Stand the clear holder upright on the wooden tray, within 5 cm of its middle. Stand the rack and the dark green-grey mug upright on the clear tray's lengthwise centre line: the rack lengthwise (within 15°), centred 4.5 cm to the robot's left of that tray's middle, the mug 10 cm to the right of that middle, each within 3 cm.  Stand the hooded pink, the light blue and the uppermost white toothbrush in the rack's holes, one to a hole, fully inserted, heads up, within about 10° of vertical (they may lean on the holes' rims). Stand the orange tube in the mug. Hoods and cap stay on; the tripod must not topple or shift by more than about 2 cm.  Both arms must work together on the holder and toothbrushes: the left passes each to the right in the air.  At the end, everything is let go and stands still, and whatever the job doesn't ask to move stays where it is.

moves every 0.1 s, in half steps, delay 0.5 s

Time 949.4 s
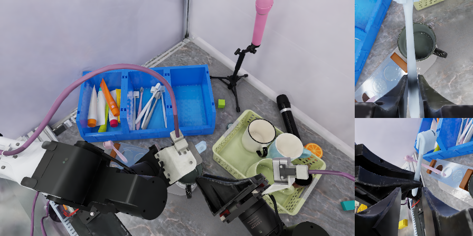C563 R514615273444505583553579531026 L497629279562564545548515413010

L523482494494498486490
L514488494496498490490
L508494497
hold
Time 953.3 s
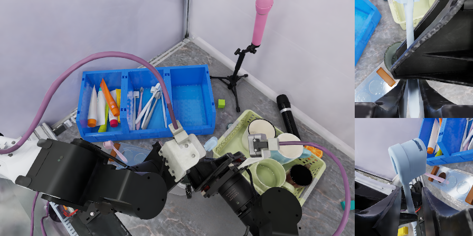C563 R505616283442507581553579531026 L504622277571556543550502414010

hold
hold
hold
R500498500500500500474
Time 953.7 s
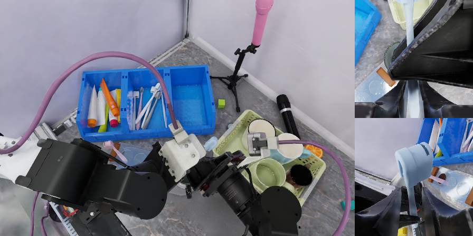C563 R505615284442507581554578531026 L504622277571556543550502414010

R500498500500500500474
R500500500500500500483
R499498499499500501495
R499498499499500501495
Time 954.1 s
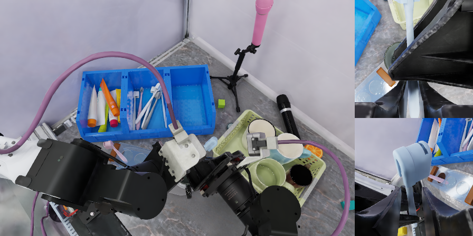C563 R505616284442508581554578531026 L504622277571556543550502414010

R499498499499500501495
L499500499500502500514
L499500499500502500513
L499500499500502500512
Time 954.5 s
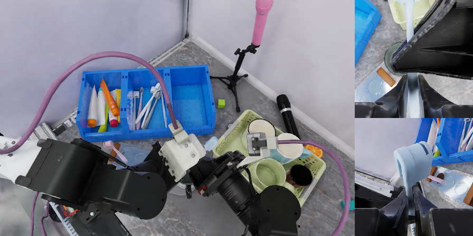C563 R505616284443508582555578530007 L504622277571556543550502414010

hold
hold
hold
hold
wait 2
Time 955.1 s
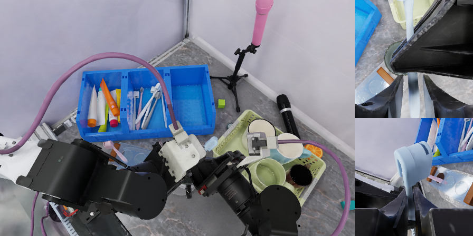C563 R505616284443509582555578530007 L504622277571557543550503413022

L481482490
L461466479
L449462509497490503500
L446458550496478501500
L453462574496472501500
L458476590496470504500
L463482587494474506500
L468486588493474507500
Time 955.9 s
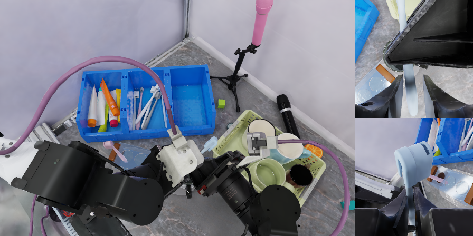C563 R505616284443509581554579530007 L500621273571558540546504411022

R499502499507502490495 L469488587493478507500
R496506499511506480495 L470486585493480507500
R491508497514508471495 L472488584493482507500
R490510496516510466495 L473494583494482509500
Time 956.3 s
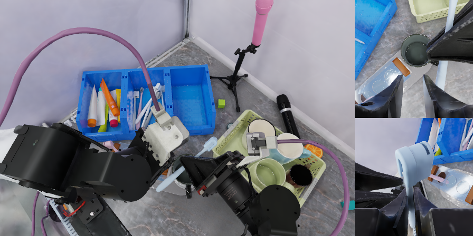C563 R505616284443509581554579530007 L494618286563560549559504420022

R493512493516512463495 L477504581494484509500
R496516493518514462495 L482512580495484511500
R494528494515514462495 L484522579493484510500
R493534496513516460495 L487526579494484509500
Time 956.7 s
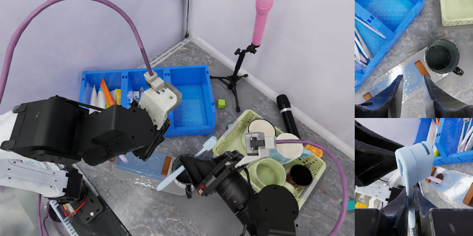C563 R504616284444509582558575531007 L489618301552564556571504430022

R493536499512516462495 L489530581496486504500
R486536503513516460495 L492536581496486504500
R482534505515516462495 L492544581497486506500
R476534507516516460495 L493546582496484507500
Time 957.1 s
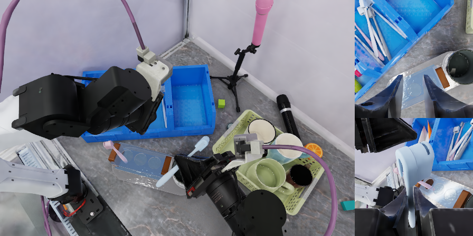C563 R501615284449509586571561535007 L484621315541569560579506439022

R465534513518516462495 L493546585497484506500
R458530521521518461495 L492544586496482504500
R454534528521518461495 L492546586497484503500
R450548535519520460495 L490548585496484504500
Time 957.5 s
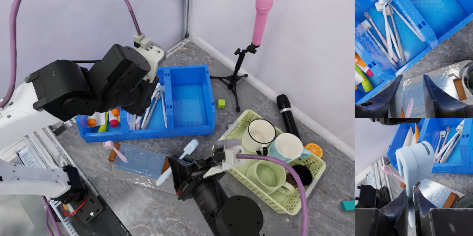C563 R497618284454512588580548535007 L480625326533572561584508446022

R451556539516520460495 L490550585497484506500
R453550540518522462495 L490550585497482506500
R454540545521520464495 L493562574492484506500
R454526553523520467495 L493570562487486507500
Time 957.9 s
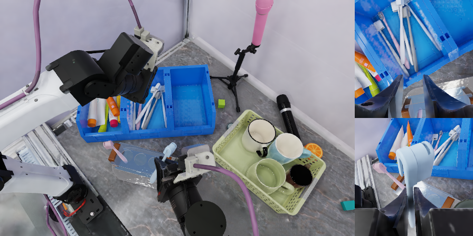C563 R487621285460511591589529535007 L476633339522575562589510456022

R460512556525518471495 L495568551486488506500
R470510563522514480495 L499574535482492505500
R483512567517512488495 L503578523479494505500
R491510564514510494495 L504572513480494503500
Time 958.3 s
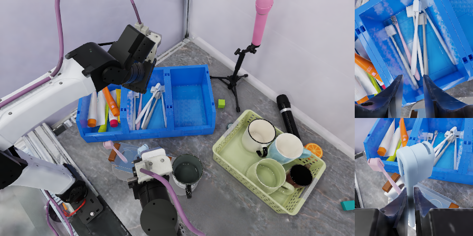C563 R475632288467515593594510532007 L473642350513578561592513464022

R498504542511506497495 L503580508479494505500
R503498523508504500495 L503584506480494503500
R507488513508504500495 L500574506482494502500
R506486511508502500495 L499572504487494502500
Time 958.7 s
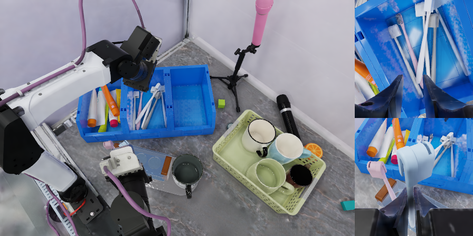C563 R468637295472513595596497528007 L471652355506584554593515467022

R504488510507502501495 L500560506493494499500
R506490511507502501495 L501554504497494497500
R503492508 L502540507499494496500
R503496506 L503536508500494497500
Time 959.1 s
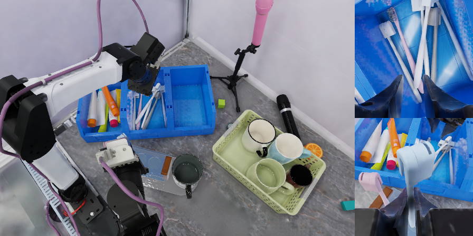C563 R467639300474511596596495526007 L472665356502589545593515465022

R504504504 L502534510500494497500
R503506503 L500534508500494497500
R504506501 L499536507499494499500
R504504501 L499534507499494499500
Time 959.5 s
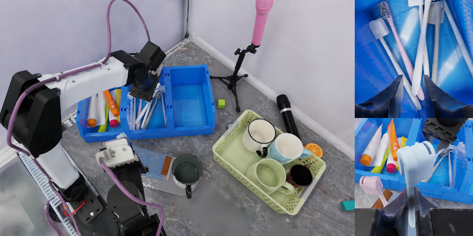C563 R467638301474509596596495526007 L471672355501591542593515465022

R504502501 L499532507499494499500
R503502500 L499532507499494499500
L497526506499494499500
L497520506499494499500
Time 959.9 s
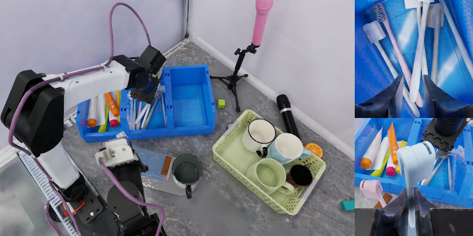C563 R466638301474507596596495526006 L472676355502590543593514465022

L497516506497494500500
L496514504497494500500
L496514504497494500500
L497510503497494500500
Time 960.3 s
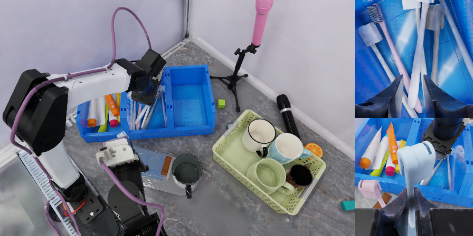C563 R467638302475507596596495526006 L472678356502590543593514465022

L500504503
hold
hold
L501496501
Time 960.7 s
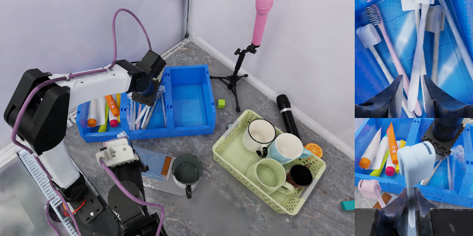C563 R467638302475507596596495526006 L471680356502590543593514466022

L501496501
L501496501
L501496501
L501496501
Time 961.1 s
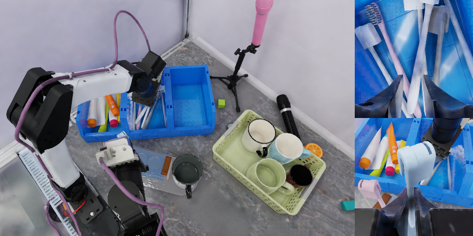C563 R467638302475507596596495526006 L471681356501591542594514468022

L501496501
L501496501
L501496501
L501496501
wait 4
R503510503 L501508499497500494500
R507522504 L504516499496498487500
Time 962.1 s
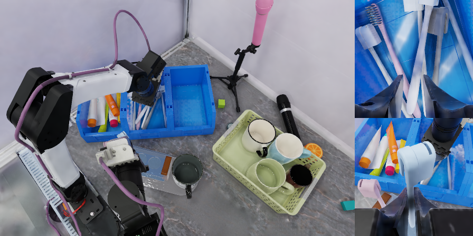C563 R467638302475508596596494526006 L472681356501591542594514468022

R507534504 L504522499496498490500
R506548503 L503528497497498492500
R501562501 L503536494
R497570497 L500542492
R497554497 L497540492
R496542496 L497532492
R496532496 L496524493
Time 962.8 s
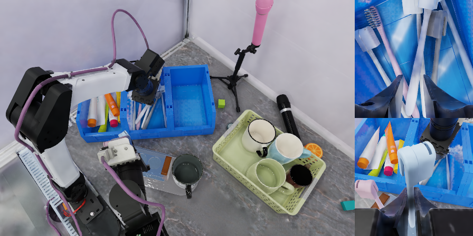C563 R468638302475507597597495525006 L472681357504591542594510468022

R496532496 L496520493
R496534493 L494520492
R494536492 L494520489
R494532492 L494518492
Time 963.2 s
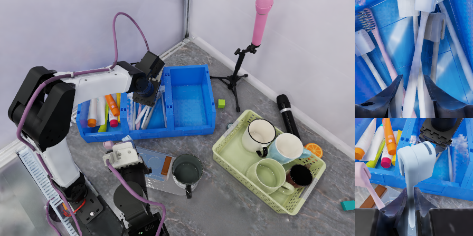C563 R468647302476509597597494525006 L473683357505591541594509468022

R491532492 L497512494
R491536492 L500506500
R490534490
R493530490
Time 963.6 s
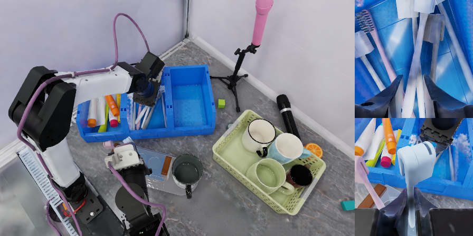C563 R468649302476508597597495525006 L472684356506591541594508468022

R493522490
R494518492
R494518492
R494520492
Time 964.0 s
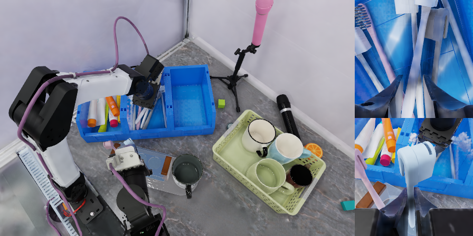C563 R468652303476508597597495525006 L472686356506591541595508469022

R496520493
R494512494
R496504496
R494496497
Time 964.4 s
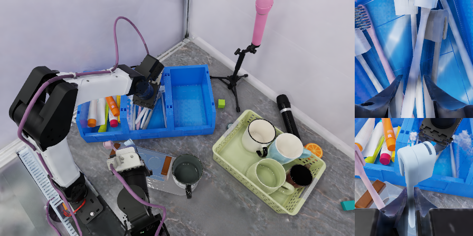C563 R468652303476507597597495525006 L472686356506591541595508469022

R496494499
R497496500
hold
hold
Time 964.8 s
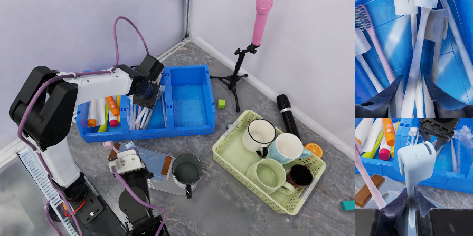C563 R468655302476508597597495525006 L472686356506591541595508469022

hold
R497502497 L499500499500500500477
R491504494 L499500499500500500477
R491504494 L499500499500502500487
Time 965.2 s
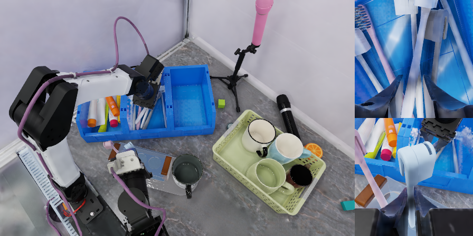C563 R468655302475508597597495525006 L472686356506591541595508469022

R490508493500498500495 L500500500500500500489
R491512492 L500500500500500500489
R493512493 L500500500500500500489
R494512494
R493512496
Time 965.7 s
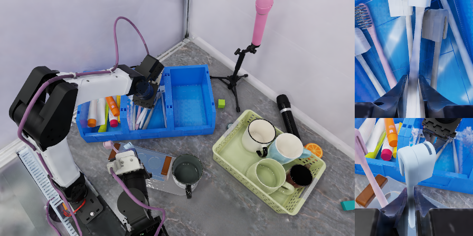C563 R467655301475508597597495525006 L472686356506591540595508468011

R493512496
R494512497
R493512496
R494510497
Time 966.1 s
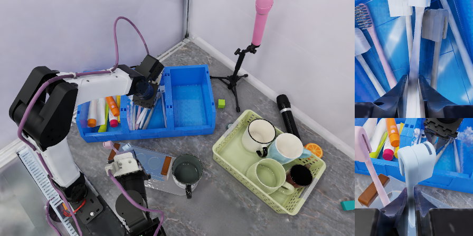C563 R466655301475507597597495525006 L472686356506591540594508468011

R496510496
R497506497
R499504499
hold
hold
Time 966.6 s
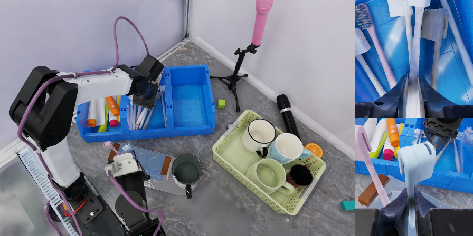C563 R466655301476507597597494525006 L472686356506591540594508468011

R499502499499498501523 L499488499
R499500499499498501523 L499478499
R499500499499498501520 L497466500
L497454500
L499438501
L502422507
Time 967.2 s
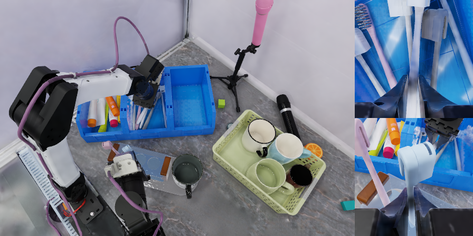C563 R466656300475507597597494525007 L472686356506591540594508468011

R508496480 L506408511507500496490
R515494459 L504400510507500496490
R519478437 L506396508508500494490
R519436432507502504500 L504396507508500494490
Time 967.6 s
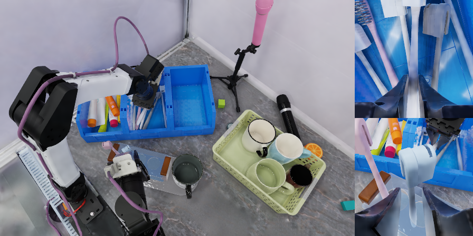C563 R466656300474507596596495526026 L471686355505592538594509468010

R510378452516502507500 L504416507508500494490
R509354470517504508500 L504434507508500494490
R514364483513506507500 L504450507508500494490
R515408490506506503500 L503456508508500494490
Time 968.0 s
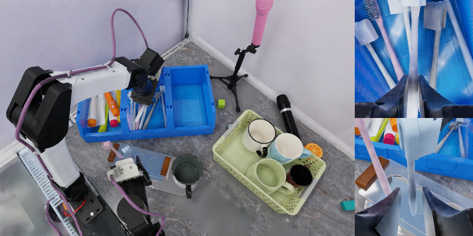C563 R467663296474514596596494527026 L471679355504593537594509468010

R513428493503506500500 L504454510508500494490
R510434496500506500500 L506454511508500494490
R510426496503506500500 L507458510508500494490
R508412497506506503500 L506468508507500496490
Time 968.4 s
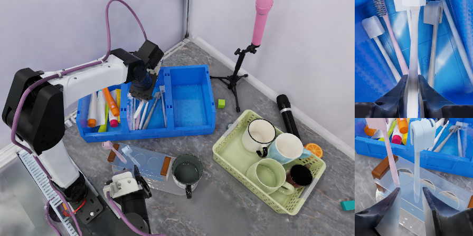C563 R467651288471509595596495529026 L471673355504593537594509468010

R508410497510506504500 L504484507506500497490
R508420500510506504500 L504496507
R508430500507506504500 L504502507
R508434500507506504500 L503502506
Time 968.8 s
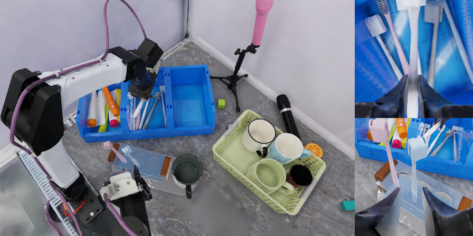C563 R468646286472512595595494529026 L471670355504593537594509468010

R508430500509506503500 L504502507
R508424500510506504500 L503502506
R507426501510506504500 L503502506
R509432503511506505500 L503502506
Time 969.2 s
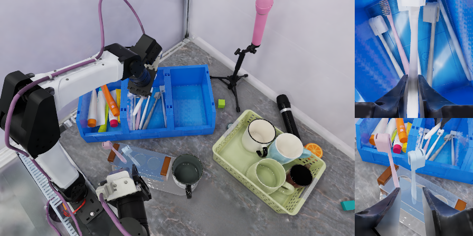C563 R468641285472512595595494529026 L472667355506592539594508468010

R509438503510506504500 L503502506
R509444503510506504500 L503502506
R509444503510506504500 L503502506
R509442503511506505500 L503502506
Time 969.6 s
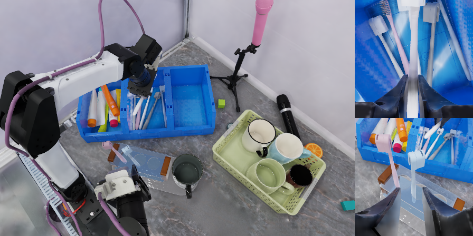C563 R468639284472513595595494529026 L472667355506592539594508468010

R507444501511506505500 L503502506
R504458501509504503500 L501502504
R501482501 L501502504
L501502504
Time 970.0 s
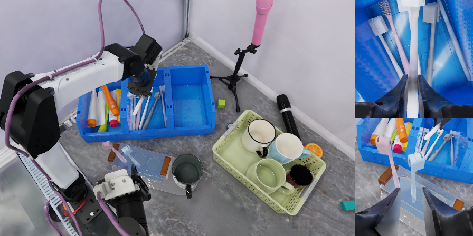C563 R469638284472513595595494529026 L472667355506592539594508468010

R501514501 L501502504
R500514500 L501502504
R500516500 L501502504
R500514500
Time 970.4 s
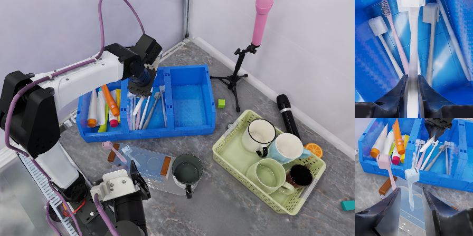C563 R469629284474506596596495526026 L472667355506592539594508468010

R500514500
R500514500
R500514500
R500514500
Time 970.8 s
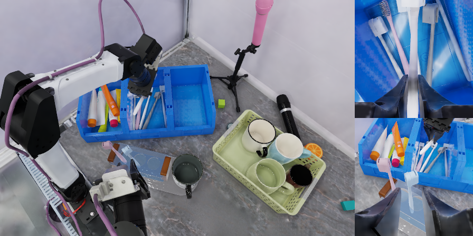C563 R469629285474506596596495526026 L472667356506592540594508468010

R500514500
R500512500
R500512500
R499512501
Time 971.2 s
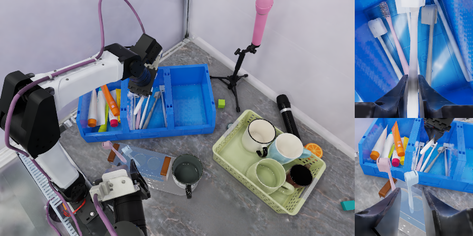C563 R469629285474506596596495526026 L472667356506591540595507468010

R500512500 L497502497
R500512500
R500506500
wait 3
R525490494493496516500 L498486482501500501490
R552482486488492530500 L501470467
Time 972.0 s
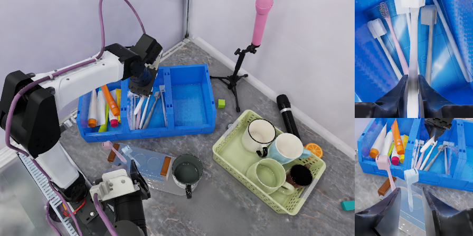C563 R469631285474507596596494526026 L472667356506591540595507468010

R566474480484488540500 L501440465511500497490
R573452476485488547500 L497412466521500493490
R548438474492486545500 L494400466522500488490
R535448470491482544500 L498402453520504488490
R533462468488482541500 L505420441515508490490
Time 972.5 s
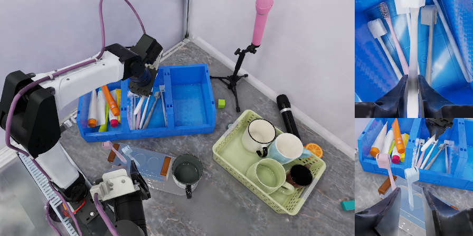C563 R471633284473511596596497528026 L472667356506591541594509468010

R536470471485484538500 L512436433511512491490
R539466471487484540500 L518446420507516493490
R536460471489484540500 L520456411503518494490
R538458470488482541500 L524466403499520496490
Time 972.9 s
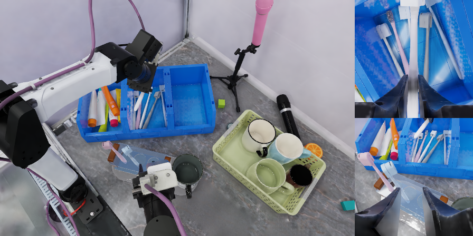C563 R483629283470511595595514528026 L474655356509584553595509470010

R524464473492486531500 L510484418494516500490
R521462470492484531500 L507486418494514500490
R521460470493484533500 L508484416494516500490
R535456470491484536500 L515476406497518497490
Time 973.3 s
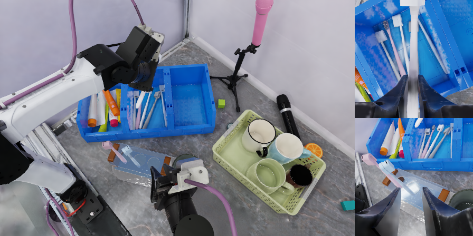C563 R492627281464513592589534530026 L479641349519575563593506464010

R531456474495488528500 L510480418494516497490
R525456471493486530500 L509476422497516497490
R522450471495484531500 L510472423497516497490
R533444471495484534500 L518464415499518496490
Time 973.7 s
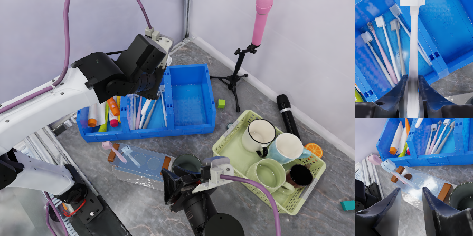C563 R497625280459513590583546531026 L485637341526573563590505457010

R529444475498488528500 L513466426499516496490
R524440476498486528500 L507462426500516494490
R524438476499486530500 L504464424500516494490
R536434477496486533500 L510462412503520494490
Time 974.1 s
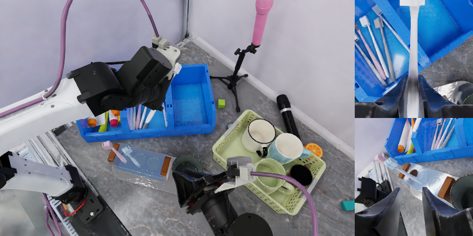C563 R503625278454513588575559530026 L490633332534570563586504449010

R529438481499488527500 L504468426500516494490
R510444487503488517500 L497474425503516494490
R493456490504490510500 L493480424503518494490
R491464494506492506500 L497480408506522491490
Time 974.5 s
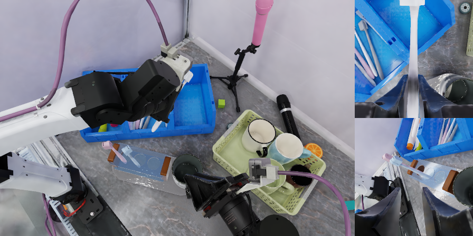C563 R509623275450512586565570528026 L497628322542567561581503441010

R496466499507496504500 L493488424503520494490
R497466500509496503500 L490502429504518496490
R500470500507498501500 L490512427504518496490
R500474500507498498500 L491516417507522496490
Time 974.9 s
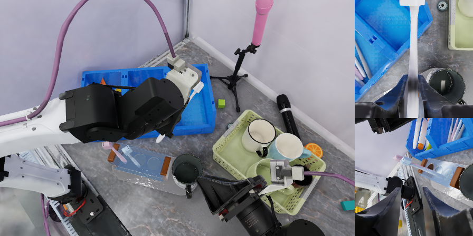C563 R514619273447509584556578527026 L501624311551563559575502434010

R503484500 L492510425504520496490
R503494500 L491506444504514496490
L491506455503512497490
L488512458503512497490
